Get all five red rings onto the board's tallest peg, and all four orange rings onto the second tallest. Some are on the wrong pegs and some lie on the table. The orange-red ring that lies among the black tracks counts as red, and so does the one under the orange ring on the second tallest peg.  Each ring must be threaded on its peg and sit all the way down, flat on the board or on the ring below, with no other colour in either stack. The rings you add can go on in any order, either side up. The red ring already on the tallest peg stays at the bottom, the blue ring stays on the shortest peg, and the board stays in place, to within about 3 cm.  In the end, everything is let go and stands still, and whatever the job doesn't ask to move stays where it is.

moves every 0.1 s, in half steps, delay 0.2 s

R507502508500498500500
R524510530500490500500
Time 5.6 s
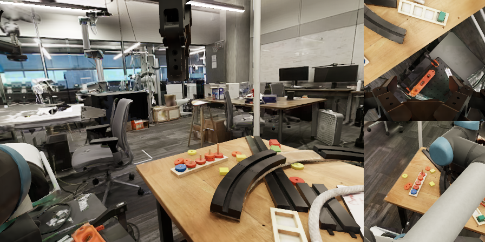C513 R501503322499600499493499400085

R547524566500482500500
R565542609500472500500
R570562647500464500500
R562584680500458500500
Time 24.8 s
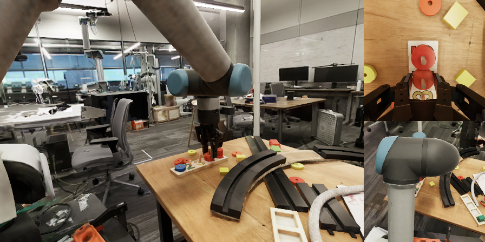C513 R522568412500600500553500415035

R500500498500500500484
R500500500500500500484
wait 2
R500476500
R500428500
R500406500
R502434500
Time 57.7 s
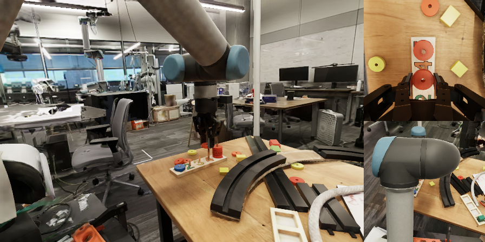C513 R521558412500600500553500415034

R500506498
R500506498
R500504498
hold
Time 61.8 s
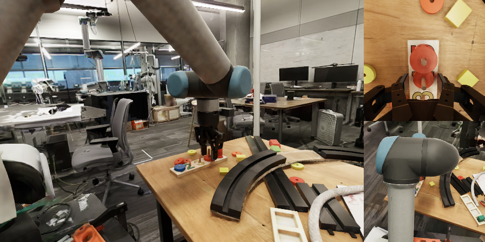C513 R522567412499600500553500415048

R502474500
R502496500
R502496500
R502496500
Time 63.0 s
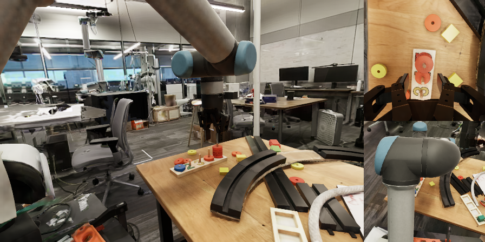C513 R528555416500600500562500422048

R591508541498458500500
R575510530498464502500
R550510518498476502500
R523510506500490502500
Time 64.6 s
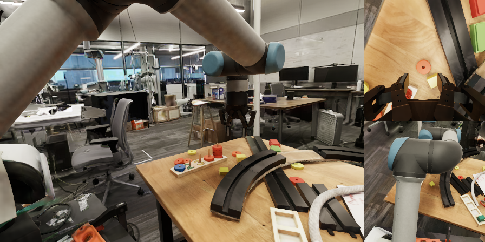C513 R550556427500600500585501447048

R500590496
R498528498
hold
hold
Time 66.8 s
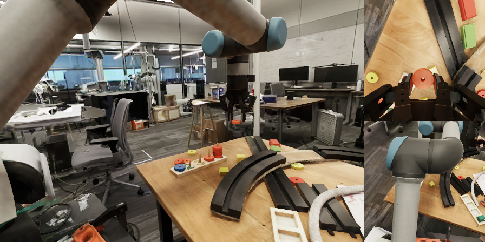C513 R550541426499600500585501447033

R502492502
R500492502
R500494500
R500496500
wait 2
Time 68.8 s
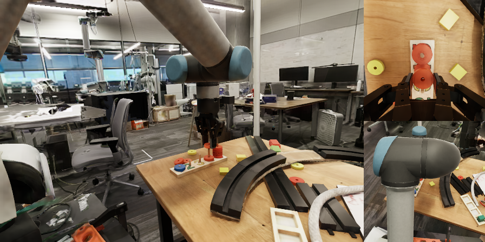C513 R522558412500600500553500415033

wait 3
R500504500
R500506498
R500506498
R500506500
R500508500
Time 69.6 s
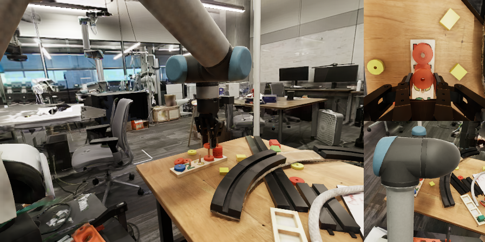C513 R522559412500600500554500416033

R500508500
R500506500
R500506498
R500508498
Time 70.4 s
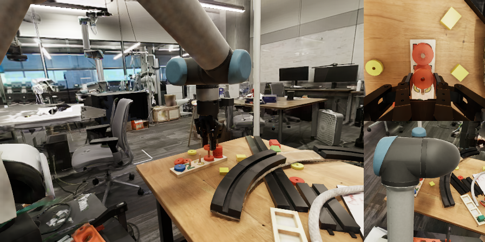C513 R522560412500600500554500416033

hold
hold
hold
hold
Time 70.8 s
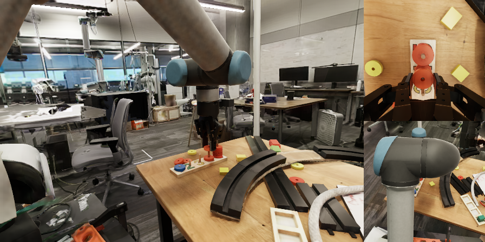C513 R522561412500600500554500416033

R500514498
R500538500
R498548500
R500532500
R500510498
hold
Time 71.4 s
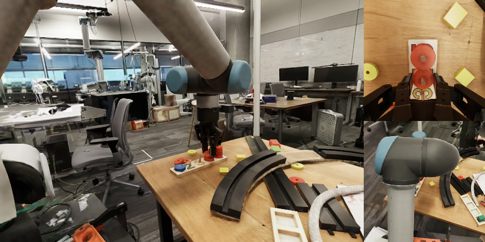C513 R522567412500600500554500416033

hold
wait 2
R500500500500500500514
R500498500500500500514
R500498500500500500514
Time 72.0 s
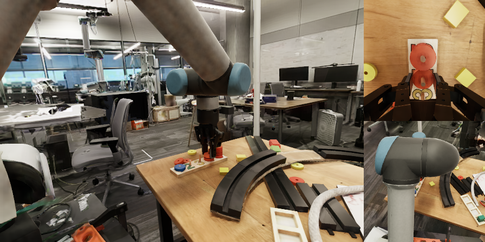C513 R522567412500600500554500416033

R500498500500500500507
hold
hold
R500476502
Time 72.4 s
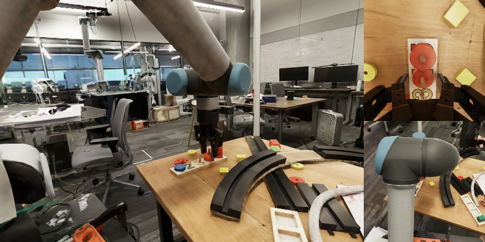C513 R521567412500600500554500416048

R500434502
R500414500
R500440500
R502476502
R502494502
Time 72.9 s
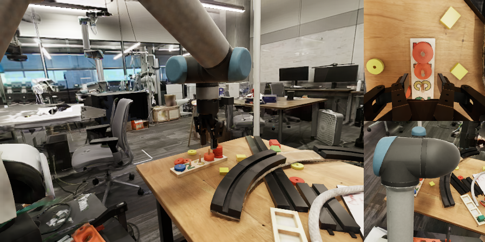C513 R521558412499600499554500416048

R502494502
hold
R500496502
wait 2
R498498502502502500500
R494498502502508498500
R484500501502516496500
R476502500504524496500
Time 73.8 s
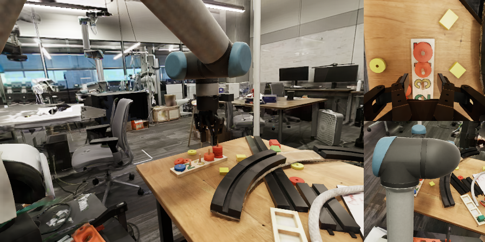C513 R521556412500600500553500415048

R466504501506532494500
R460504501508538493500
R454504502508542493500
R450504500509546493500
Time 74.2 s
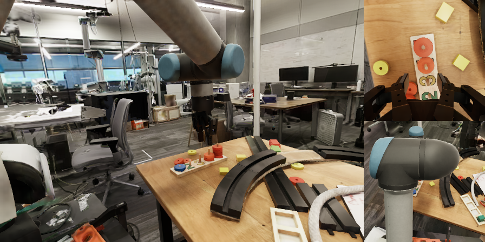C513 R517556412504600503539501408048

R446504498511548493500
R443504494514550495500
R445504492514550495500
R445502492516550497500
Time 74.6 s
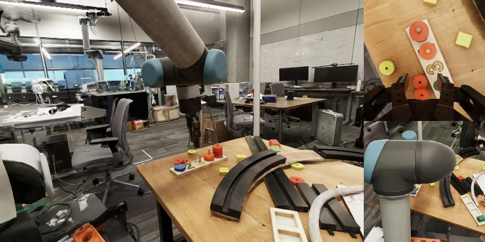C513 R509557412510599507511506401048

R445502492516548497500
R449502490516546499500
R453502490514542499500
R459502489512536501500
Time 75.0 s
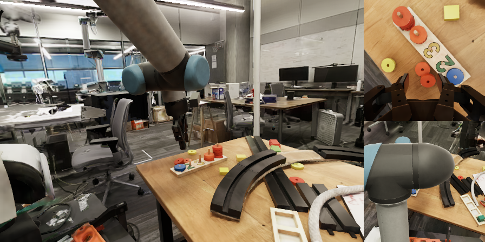C513 R499557411515598513480516403048

R465502491510528501500
R473502492508520501500
R481502493506514500500
R490502497502506500500
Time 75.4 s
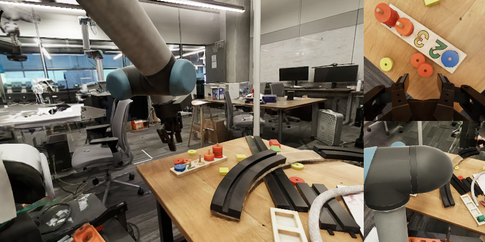C513 R493557410518597517460523411048

R496504498
R498504498
R498504498
R496504498
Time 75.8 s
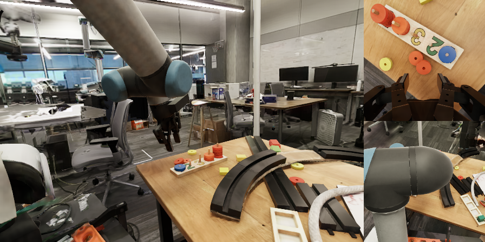C513 R492556409519596518456525414048

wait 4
R507532508
R520590519
R524614520
R515576511
R504524502
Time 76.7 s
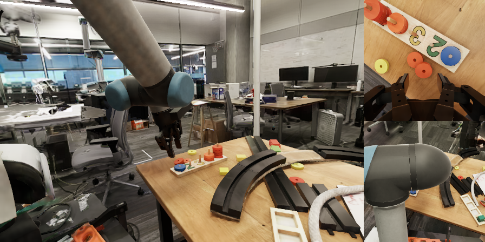C513 R493566411519596518456525414048

hold
hold
hold
R500500500500500500469
R500500500500500500469
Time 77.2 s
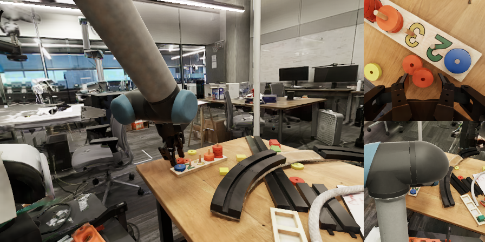C513 R494572412519597518456525414048

R500500500500500500471
R500500500500500500484
R500500500500500500484
R500500500500500500484
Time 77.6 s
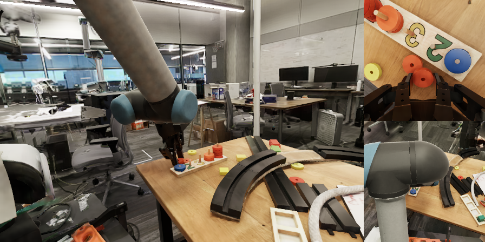C513 R494572412519597518456525414034

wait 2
R498468498
R491408491
R487380487
R491416493
R496470500
R500496504
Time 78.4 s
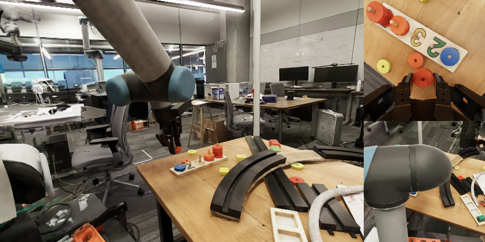C513 R493558410519597517456524413034

R500496504
R500496502
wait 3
R502500502500498500490
R508500503496492502490
R519502507492484503490
R529506508486476505490
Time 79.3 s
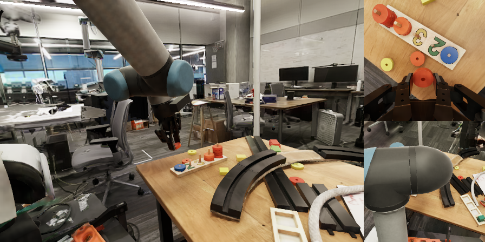C513 R492556410519597518457524413034

R535510509484470505490
R541512511483464507490
R545514511481458510490
R551512508481452512490
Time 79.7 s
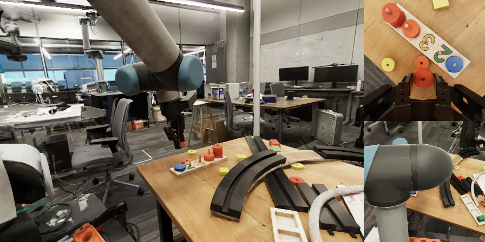C513 R497556412514598513470516406034

R553512506481450514490
R552510504483448517490
R552510502483450519490
R550508500485450519490
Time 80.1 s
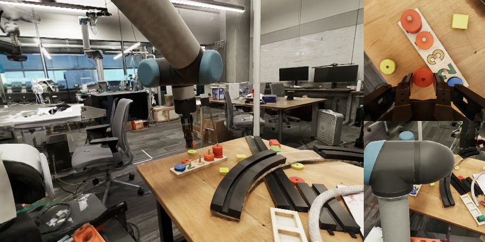C513 R506558413505600504499504400034

R548508496487452519490
R544506495492454521490
R540506493494458521490
R534506493495464518490
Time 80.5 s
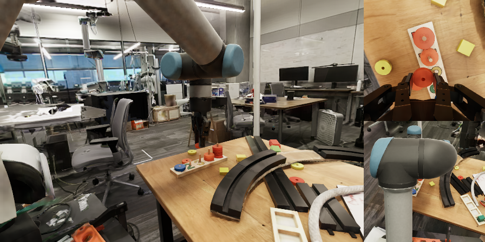C513 R515558414494600495530497405034

R528504494497472514490
R520504494497480512490
R512506495499488508490
R506508498498494504490
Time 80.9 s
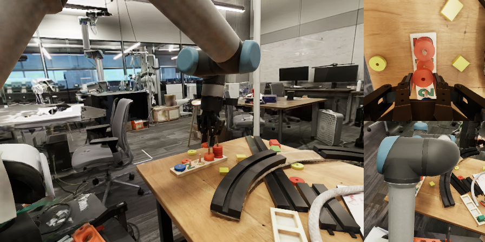C513 R521557413485598490550499413034

R502508498
R502506498
R500506498
R500506498
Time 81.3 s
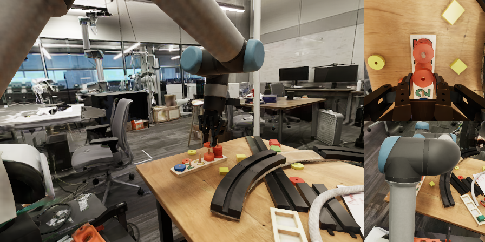C513 R522557413483598489553500415034

R500506498
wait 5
R498504500
R498504500
R500506500
R500506500
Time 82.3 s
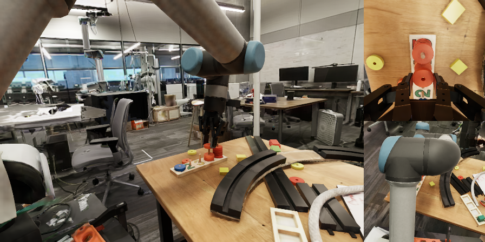C513 R522558412483598489553500415034

R500508500
R498506500
R498506500
R498504500
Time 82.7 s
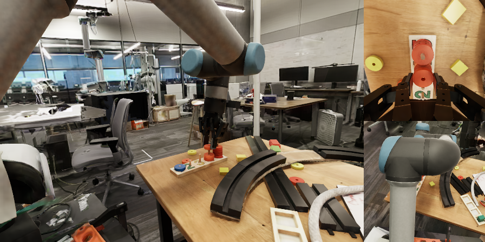C513 R522559412483598489553500415034

R498506500
R498506500
R498506500
hold
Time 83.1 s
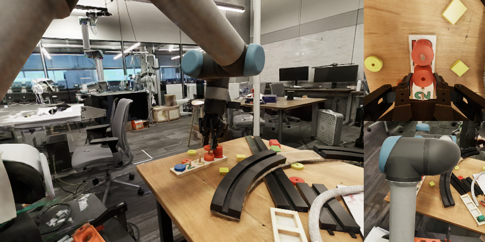C513 R522560412483598489553500415034

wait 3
R500508500
R500522500
R498528500
R498520500
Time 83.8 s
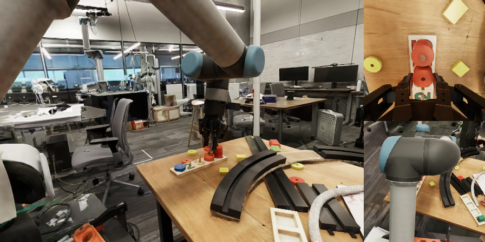C513 R522561412483598489553500415034

R500506500
hold
hold
hold
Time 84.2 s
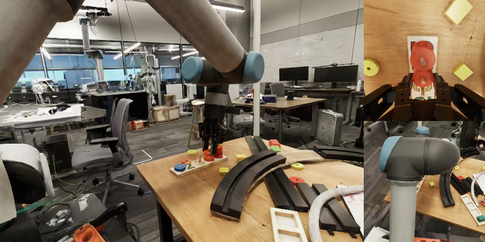C513 R522565412483598489553500415034

R500500502500500500514
R500498502500500500514
R500498500500500500514
R500498500500500500507
hold
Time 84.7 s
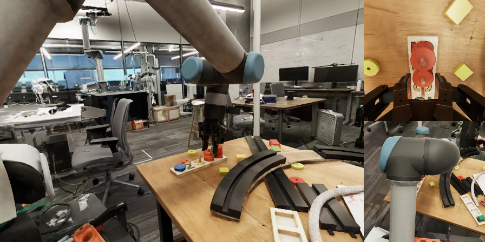C513 R522565412483598489553500415044

hold
R500482500
R500450500
R500436502
R502454502
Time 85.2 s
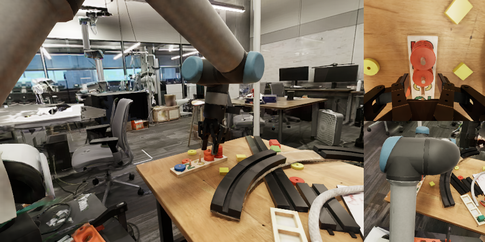C513 R522563412483598489553500415048

R502480502
R500492500
R500492500
R500494500
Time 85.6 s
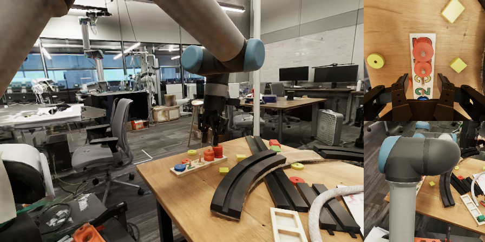C513 R522557412483598489553500415048

R502494502
R500496502
R500496500
hold
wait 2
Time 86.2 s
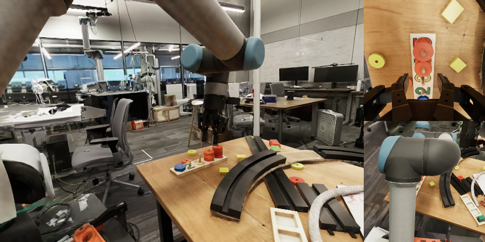C513 R522556412483598489553500415048

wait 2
R496502500500506500500
R494502500500514498500
R490500503498522494500
R486498503497528492500
R482498503495534492500
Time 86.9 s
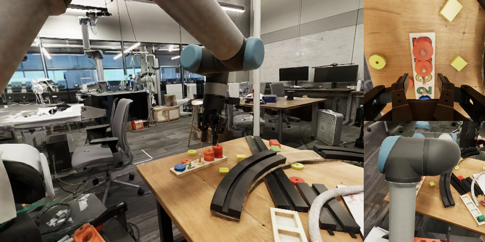C513 R521556412483598490549499413048

R480500504497538492500
R478500504497544490500
R476500504497548488500
R474498502497550488500
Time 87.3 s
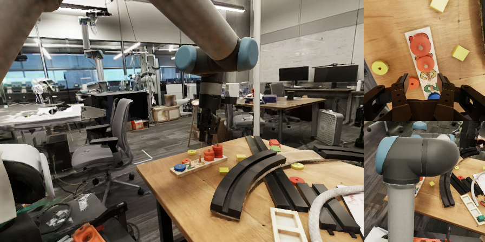C513 R518556413486599491529495404048

R474498504497552488500
R472498502499554490500
R472500502499556490500
R472500500499556490500
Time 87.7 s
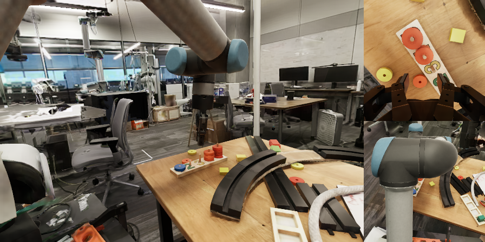C513 R513556414490599493496493400048

R472498502499554490500
R472498502501552490500
R474498500501550492500
R476498500503548492500
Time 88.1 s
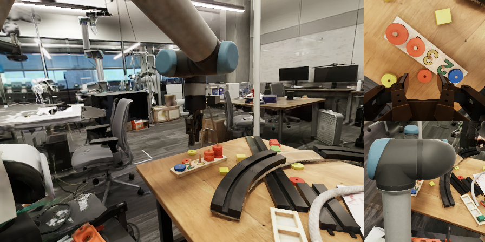C513 R509556414494600496462494408048

R478498500502544494500
R480500500504538494500
R482500499502534496500
R486500499502528496500
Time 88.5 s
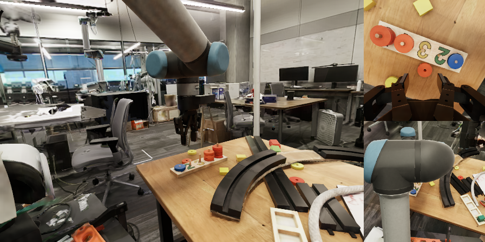C513 R504556414498600498436497423048

R490498499502520498500
R494500498502512498500
hold
hold
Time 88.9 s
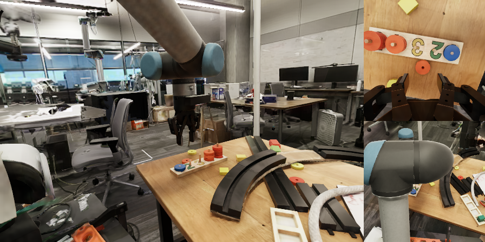C513 R502556414500600500425500434048

hold
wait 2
R502536504
R502606504
R500636502
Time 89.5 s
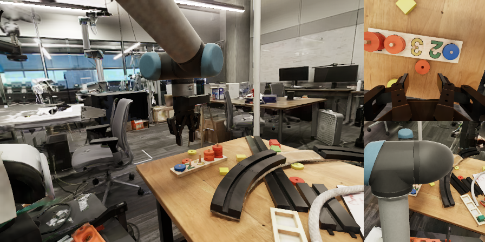C513 R502556414500600500424500435048

R498594498
R498532498
R500506498
R500506498
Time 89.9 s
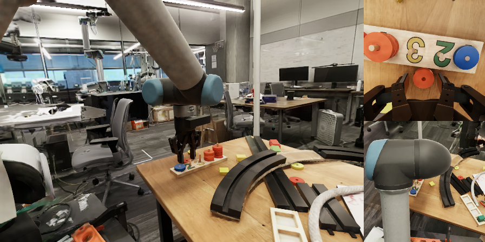C513 R502573414500600501424501435048

R500504500
R500504500
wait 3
R500502500500500500469
R500500500500500500469
R500500500500500500471
